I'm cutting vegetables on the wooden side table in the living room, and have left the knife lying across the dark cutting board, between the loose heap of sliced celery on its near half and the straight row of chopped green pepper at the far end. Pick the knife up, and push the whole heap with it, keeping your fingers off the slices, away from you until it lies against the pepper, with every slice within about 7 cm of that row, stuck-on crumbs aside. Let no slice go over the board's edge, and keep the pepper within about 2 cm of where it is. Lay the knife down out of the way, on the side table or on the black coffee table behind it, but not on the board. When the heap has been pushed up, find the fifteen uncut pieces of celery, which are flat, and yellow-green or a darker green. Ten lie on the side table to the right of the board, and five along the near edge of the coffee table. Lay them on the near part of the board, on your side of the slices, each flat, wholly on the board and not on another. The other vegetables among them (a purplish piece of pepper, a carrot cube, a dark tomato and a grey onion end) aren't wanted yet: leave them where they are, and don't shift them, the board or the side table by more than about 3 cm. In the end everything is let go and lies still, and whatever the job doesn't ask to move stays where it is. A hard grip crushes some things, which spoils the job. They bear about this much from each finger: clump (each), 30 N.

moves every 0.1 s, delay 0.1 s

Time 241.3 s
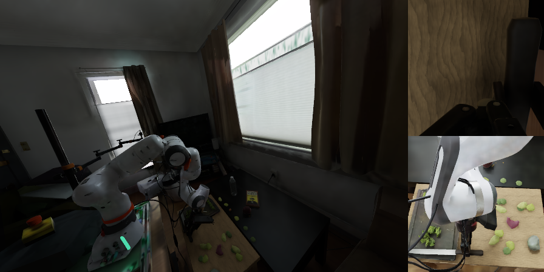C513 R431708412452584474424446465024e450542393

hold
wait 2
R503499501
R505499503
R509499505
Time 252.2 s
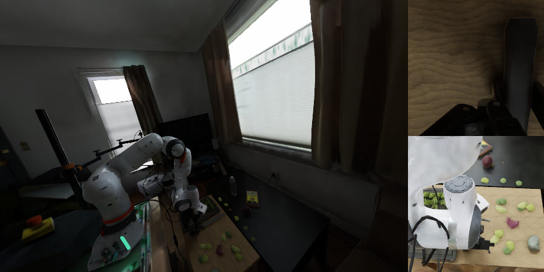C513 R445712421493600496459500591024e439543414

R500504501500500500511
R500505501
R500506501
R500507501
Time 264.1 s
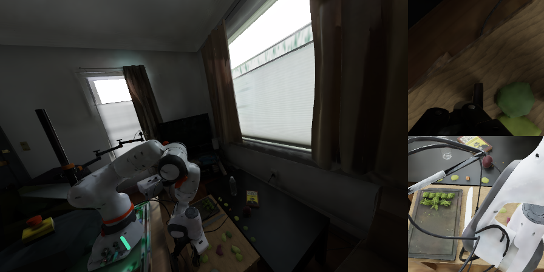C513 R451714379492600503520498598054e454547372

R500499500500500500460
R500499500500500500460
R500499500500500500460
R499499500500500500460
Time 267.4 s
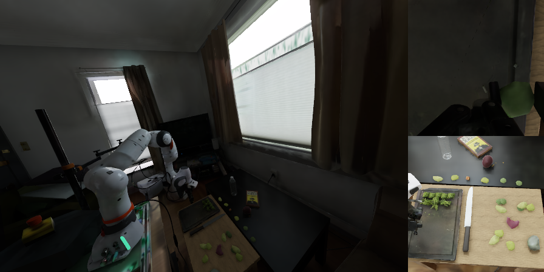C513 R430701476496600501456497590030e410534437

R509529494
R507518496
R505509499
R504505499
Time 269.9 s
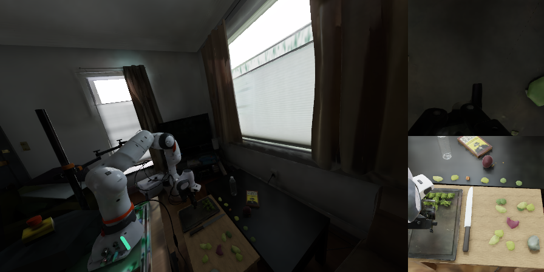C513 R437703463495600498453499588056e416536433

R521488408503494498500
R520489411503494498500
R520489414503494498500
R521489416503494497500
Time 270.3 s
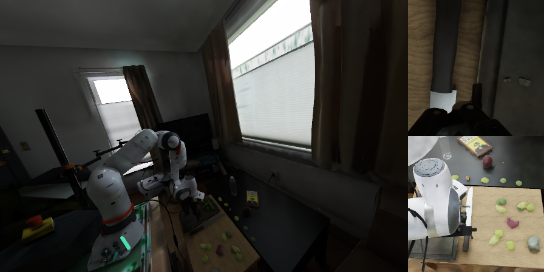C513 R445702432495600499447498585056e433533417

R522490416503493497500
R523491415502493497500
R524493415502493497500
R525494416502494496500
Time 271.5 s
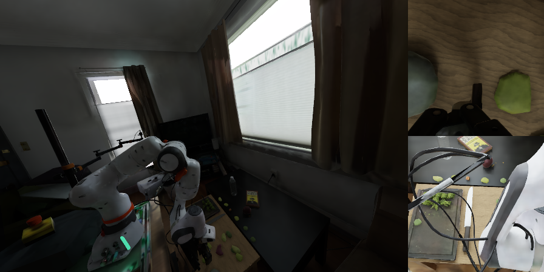C513 R458713377495600501435496576056e453544376

R508509504501500496500
R508502503501500496500
R508502503500500496500
R508502503500500496500
R508502503500500496500
R508502503500500496500
R508502503500500496500
R508502503500500496500
R508502503500500496500
R508502503500500496500
R508502503500500496500
R508502503500500496500
R510501504500500496460
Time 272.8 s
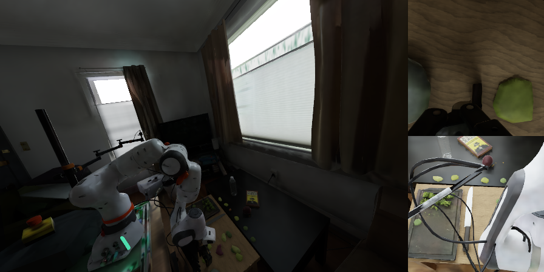C513 R458715377495600501435496576056e454547376

R512499505500500496460
R511500506501500496460
R508501509501500497460
R505502509501499497468
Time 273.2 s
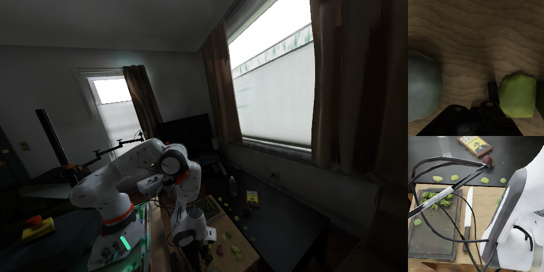C513 R460714376497600501436497576032e454546376

R503502508501500498470
R503488507501500498470
R503474507501500498470
R495459523501501498490
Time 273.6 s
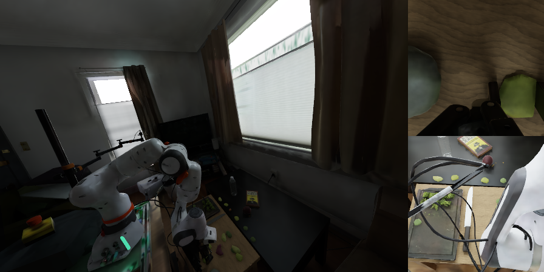C513 R460713378497600502435497576031e453544377

R486445537500503498490
R473450558499505498490
R463460574498508499490
R457473583498509499490
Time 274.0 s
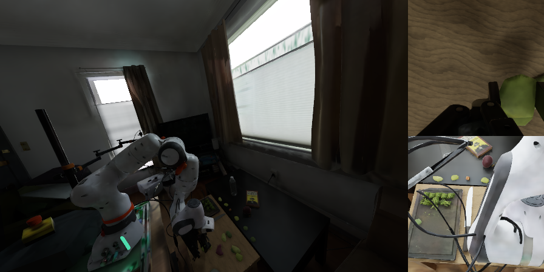C513 R457704393497600503436496577031e449538387

R456481584498509498490
R458485580498510498490
R462487576498510497490
R465487575498511497490
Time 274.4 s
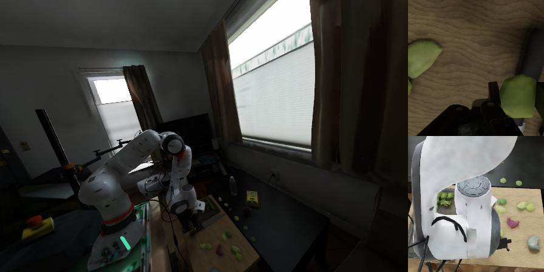C513 R443701422497600503441495581031e439534409

R467489577498511498490
R467490579498511499490
R468490581498510499490
R469494579498510499490
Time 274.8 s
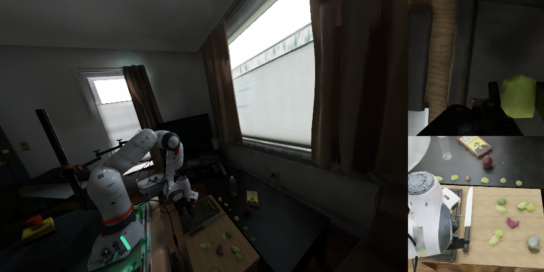C513 R431700447498600504447496585031e424533426

R469497578498510499490
R479512556497509499490
R491525534497507498490
R502530512498506498490
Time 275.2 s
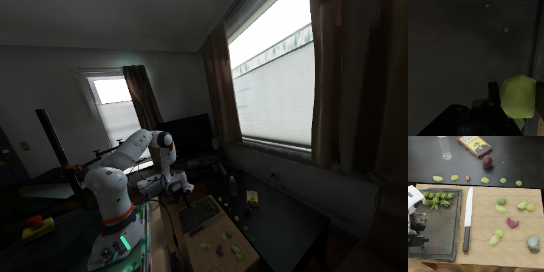C513 R421701470497600503452496588031e410534437

R509531499498505498490
R511523494498505498490
R510513496499504498490
R507505499499504498490
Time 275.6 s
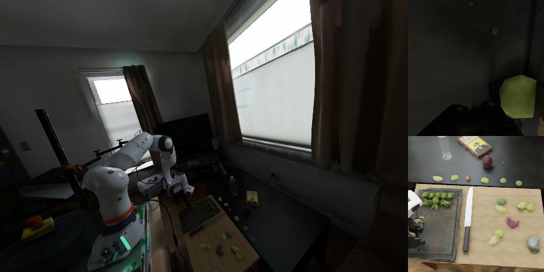C513 R422709470498600502453497588031e408541439

R506500500500503498490
R505498499500503498490
R505498497499503498490
R504498497499503498490
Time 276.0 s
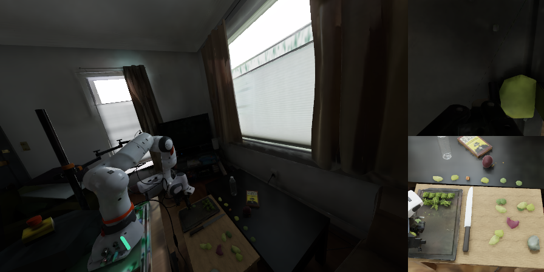C513 R422709470498600502454497589031e408542440

R503498498
hold
hold
hold
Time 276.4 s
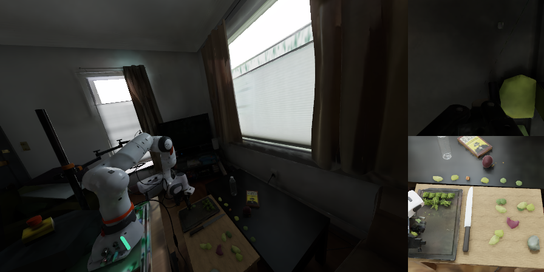C513 R423709469499600501456499590031e407542440

hold
R501498500
hold
hold
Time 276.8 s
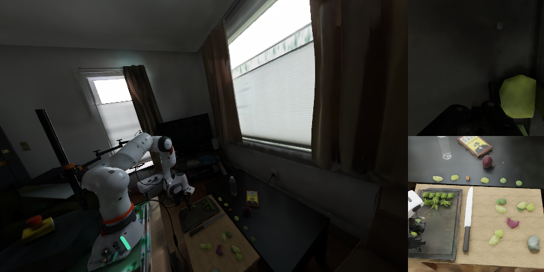C513 R423709470500600501456499590031e406542440

hold
hold
hold
R497501497500500501514
R495503496500500501509
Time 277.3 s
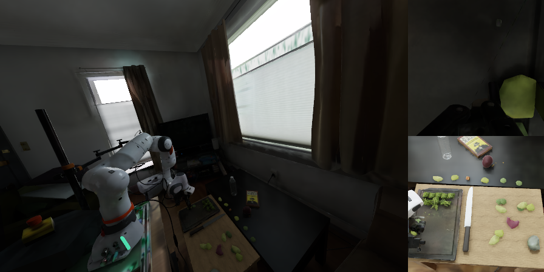C513 R424709470500600501456499590031e406541440

R496490495500500501529
R496478495500500501522
R508470477500503501516
R520465459501506501507
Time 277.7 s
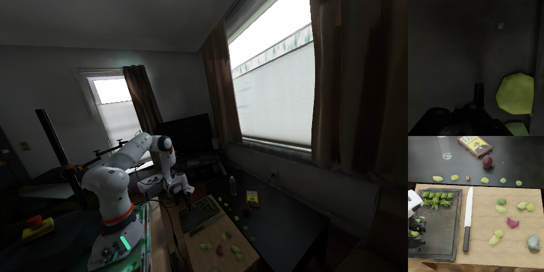C513 R424706469500600501456499590060e408539439

R533473438501508501500
R541483425501509501500
R543491420501509502500
R542496422502509502500
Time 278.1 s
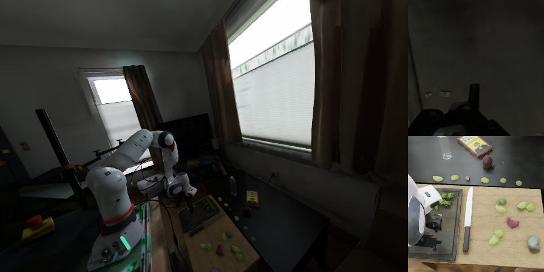C513 R434701452501600500466500594060e417533432

R541497425502508502500
R540498429503508501500
R540499431503508501500
R540499431503508500500
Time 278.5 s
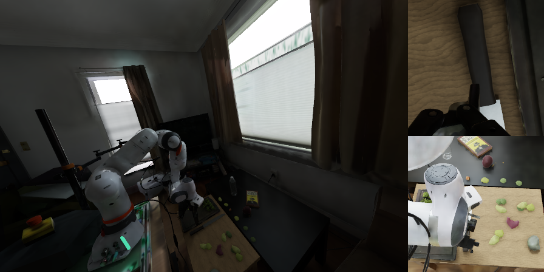C513 R447700426499600499478501597060e434532415

R542501430503508500500
R543501430503508500500
R537515441503506500500
R530529452503505500500
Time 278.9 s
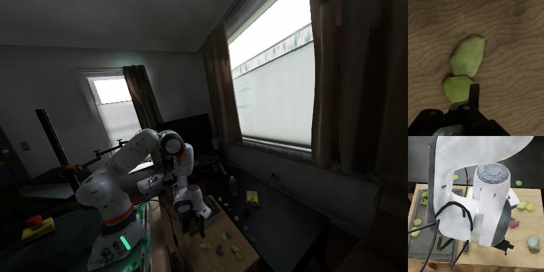C513 R461700400499600500491500600060e446533396

R518540475
R509549493
R504545504502497500500
R502539508502497500500
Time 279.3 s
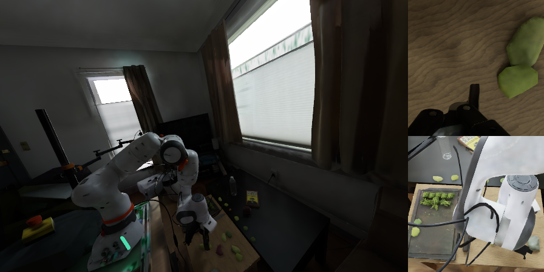C513 R465708392498600501495499600060e451539386

R503527508501497499500
R504518507501497499500
R505512507501497498500
R504509506501497498500
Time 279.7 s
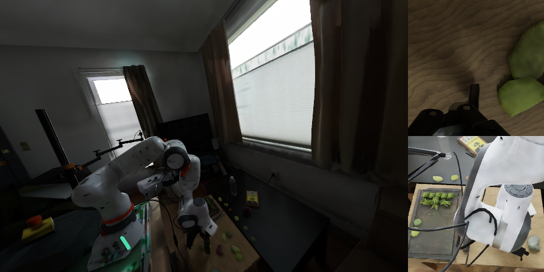C513 R465713392498600501495499600060e452545387

R503508504501497499500
R503507503501498499500
R502507503
R502505502
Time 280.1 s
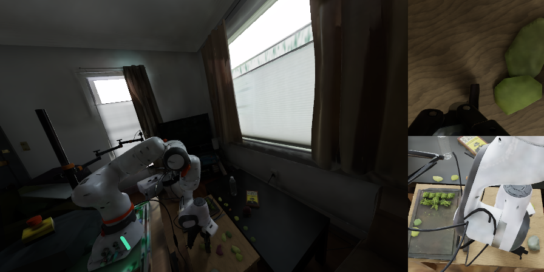C513 R465714393498600501494499600060e452546387

R501503501
hold
hold
hold
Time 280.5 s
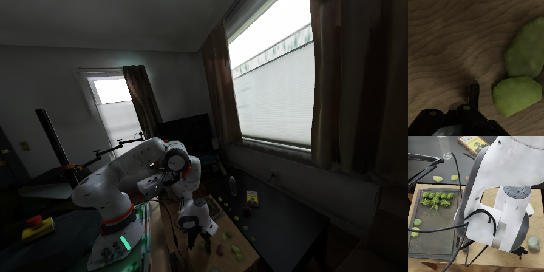C513 R466715394499600501493499600060e452547387

R501497500501499499460
R501493499501499499460
R500493500501499500460
R499495505501499500460
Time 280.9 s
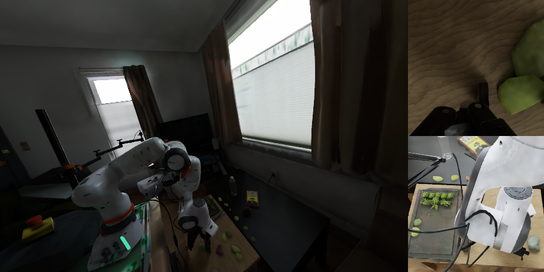C513 R466714391500600500493500600037e452546387

R498493507502499501464
R498493506502500501464
R498481503501501501464
R499468502
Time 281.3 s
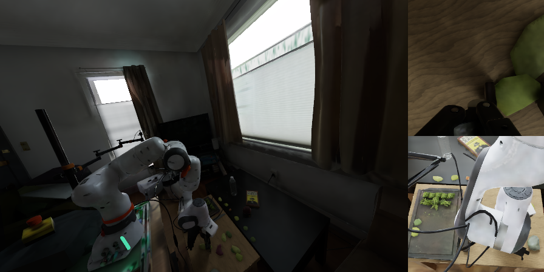C513 R466714393500600501491499600037e452545387

R491452514501499501490
R481438526501497501490
R464445546500493502490
R452458561499490502490
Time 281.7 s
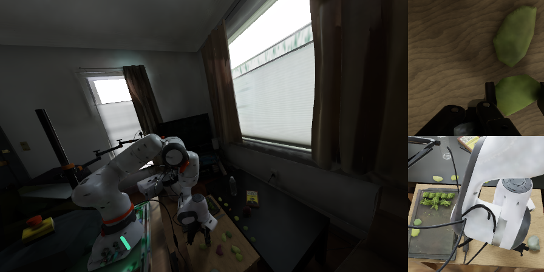C513 R466706397501600503489497599037e450539390

R444471570498490502490
R441481573498490502490
R444485572498490501490
R448487569498491500490
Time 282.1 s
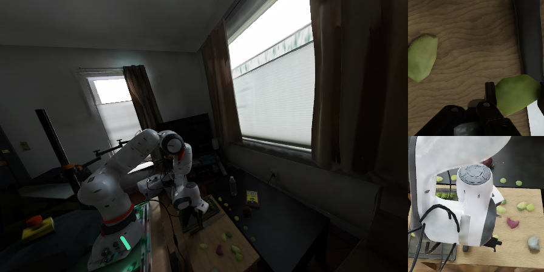C513 R450700424499600503473497596037e439532409

R451487568498491500490
R454488569498491500490
R456492568498491501490
R458497565498492502490
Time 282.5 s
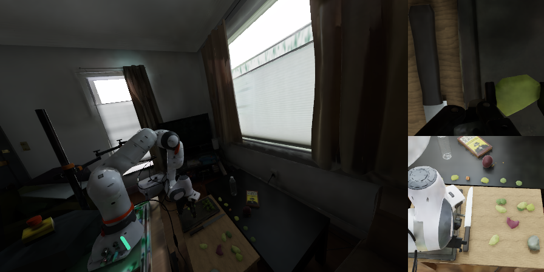C513 R436699446501600504459497591037e425532425

R471508545498496502490
R484519525497499501490
R496523506497502501490
R502525496497503502490
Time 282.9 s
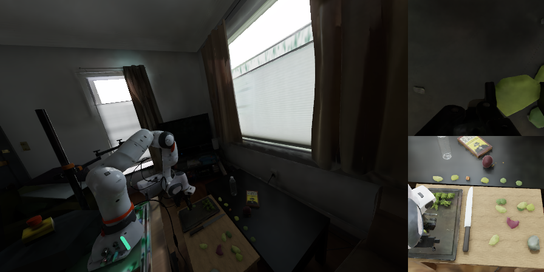C513 R428702460501600504453497588037e415534434

R503517494497504502490
R502509496498503502490
R500502499498503502490
R499499499498503502490
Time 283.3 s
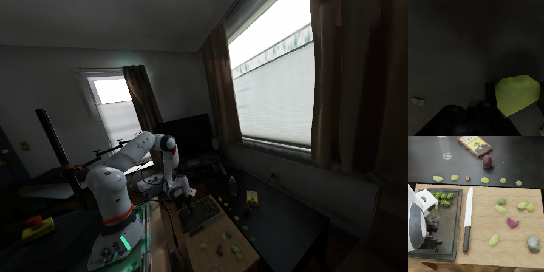C513 R429707459501600503454498589037e415539435

R498497499498503502490
R498497498498503502490
R498497497498503502490
R498497498
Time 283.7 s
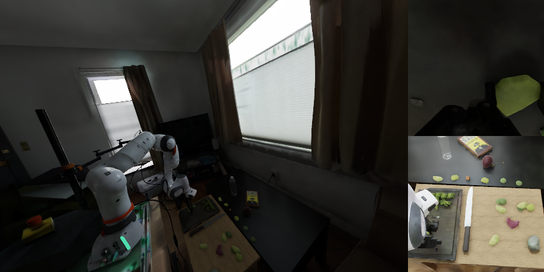C513 R429707459500600502455498589037e415539435

R498496499
R499496500
R499496501
R499497500
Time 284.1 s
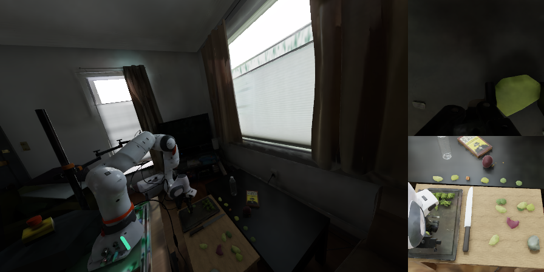C513 R429707459499600501456498590037e415539435

R498498499
R498499498
R498499498
R498499498
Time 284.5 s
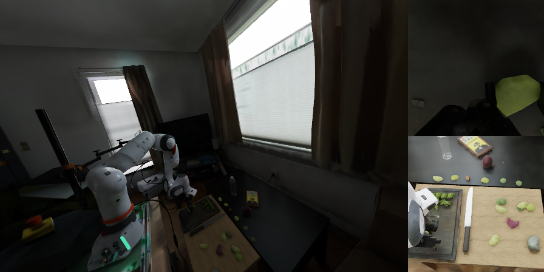C513 R429706459499600501456498590037e415538435

R498499499
hold
hold
hold
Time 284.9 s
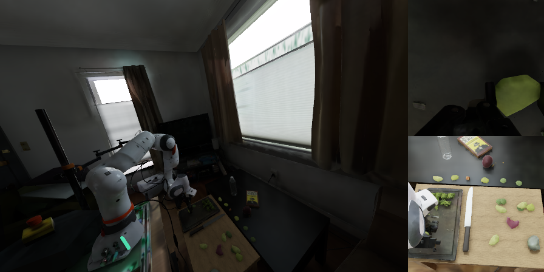C513 R428706458499600501456498590037e415538435

hold
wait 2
R501505500501500499514
R501508500501500499509
R501496499501500499518
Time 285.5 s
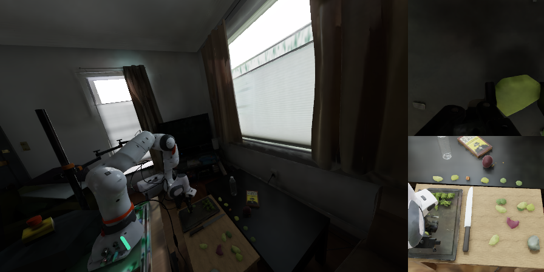C513 R428706458499600501456498590043e415537435

R502484498501500499511
R511478479501506500506
R521473460501513500500
R531479439501519500500
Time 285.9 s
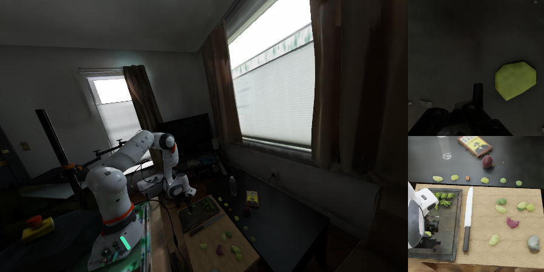C513 R429703456499600501459499591054e416535433

R536487426501523500500
R537494421501526501500
R535498422502526501500
R534499426503526501500
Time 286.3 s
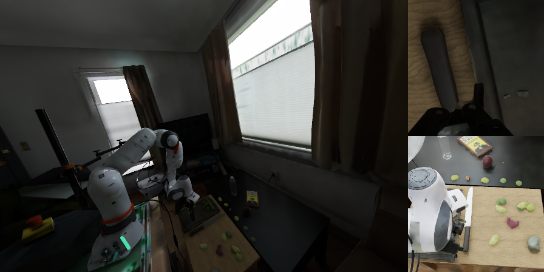C513 R441699430499600499485501599054e430531419

R534500429503526500500
R534502431504526500500
R534504432504525500500
R529519445504521499500
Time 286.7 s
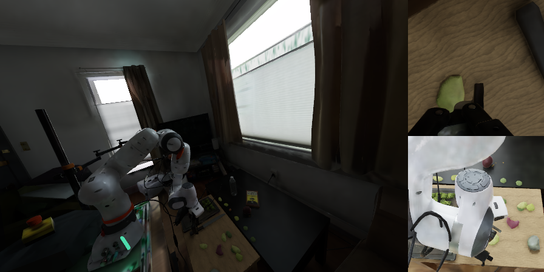C513 R451698405498600499512501599054e443532401

R524533457503517499500
R515543478503510499500
R509549494502505498500
R507545505502501498500
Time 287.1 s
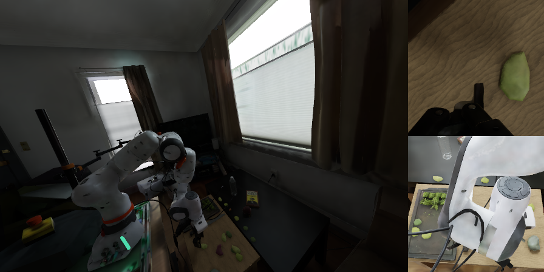C513 R455705392497600500527501596054e450536388

R506539507502500497500
R507528507502499497500
R508520506502499497500
R507514506502499497500
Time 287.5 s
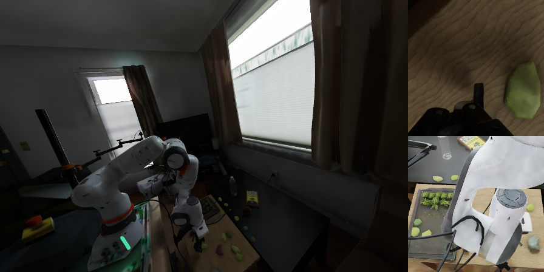C513 R455711393497600500527500596054e451544387

R507511505502499497500
R506509505
R506509505
R504509503
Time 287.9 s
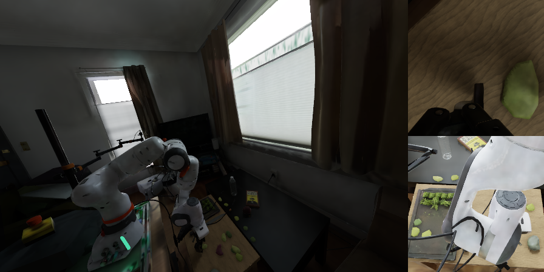C513 R456713394498600501527499596054e452546387

R503507501
R502505499
R502502498
R501499498
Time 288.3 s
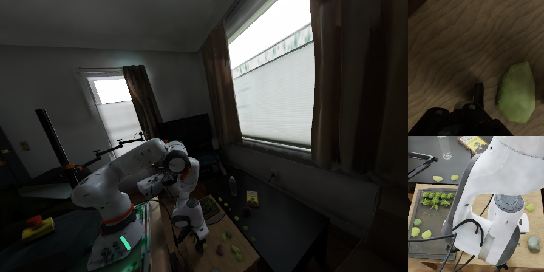C513 R456715395500600502526498596054e452548387

R501499498
R501499498
R501499498
R501499498
R501499498
R501499498
R501499498
R501499498
R501496498500500501460
R501493498500500501460
R502494499500500500460
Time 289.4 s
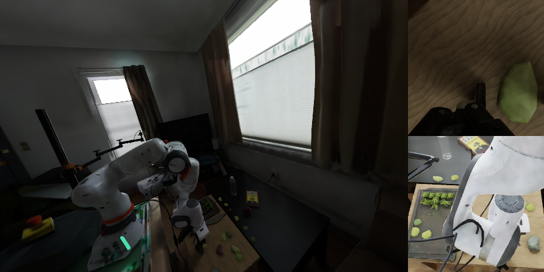C513 R456714393499600501527499596040e452548387

R502495504501500500460
R500500500500500500470
R500500500500500500471
R499500499500500500471
